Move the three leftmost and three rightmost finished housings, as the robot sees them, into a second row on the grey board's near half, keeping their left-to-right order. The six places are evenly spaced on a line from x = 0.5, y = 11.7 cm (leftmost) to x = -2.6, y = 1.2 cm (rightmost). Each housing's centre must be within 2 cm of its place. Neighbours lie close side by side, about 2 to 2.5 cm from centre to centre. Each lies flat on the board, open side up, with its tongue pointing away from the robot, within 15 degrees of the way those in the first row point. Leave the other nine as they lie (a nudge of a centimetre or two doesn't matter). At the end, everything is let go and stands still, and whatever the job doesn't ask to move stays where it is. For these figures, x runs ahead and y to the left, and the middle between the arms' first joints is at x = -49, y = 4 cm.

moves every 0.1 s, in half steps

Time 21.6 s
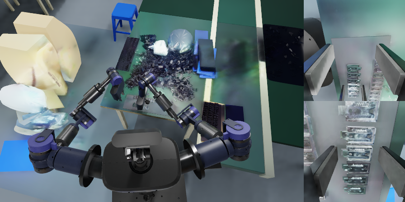C562 R481822409494600501477500403048e550772356 L442806419505600498524500597048e381764367

R512454499
R522452495
R533454492
R539456491
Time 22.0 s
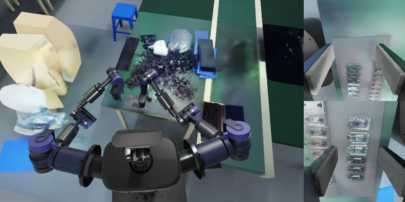C562 R485813408494600502477500403048e551771358 L442806419505600498524500597048e381764367

R541466491
R541472491
R537482490
R531488492
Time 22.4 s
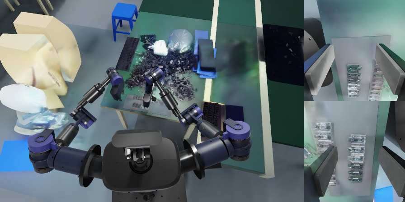C562 R493807406494600502477500403048e555774358 L442806419505600498524500597048e381764367

R516496495
R504500500
R500500500
hold
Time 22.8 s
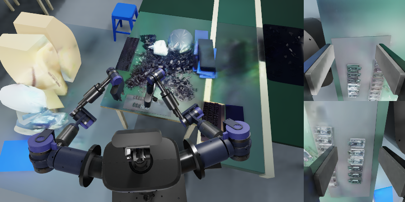C562 R495806405494600502477500403048e556775358 L442806419505600498524500597048e381764367

hold
hold
hold
hold
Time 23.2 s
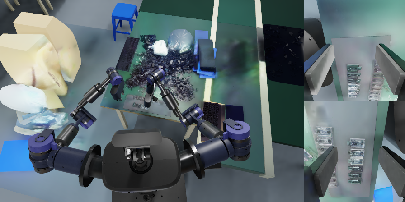C562 R495806405494600502477500403048e556775358 L442806419505600498524500597048e381764367

hold
hold
hold
hold
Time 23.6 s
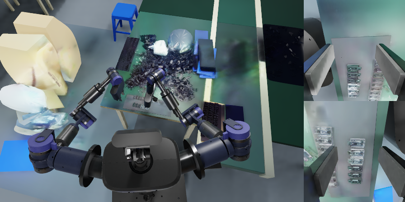C562 R495806405494600502477500403048e556775358 L442806419505600498524500597048e381764367

hold
hold
hold
hold
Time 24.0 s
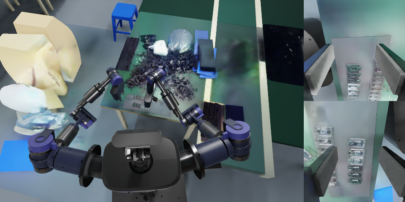C562 R495806405494600502477500403048e556775358 L442806419505600498524500597048e381764367

done
